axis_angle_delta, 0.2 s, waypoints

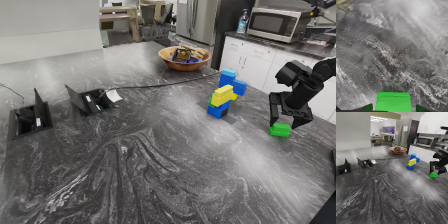R 198 -94 41, 16 -38 -91, -92 -39 0, 74. Camera 288 568 460, 43 -69 -58, -84 -54 2

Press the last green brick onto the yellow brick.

position: 0.2 0.0 -0.5; rotation: 0.54 0.75 -0.38 0.5
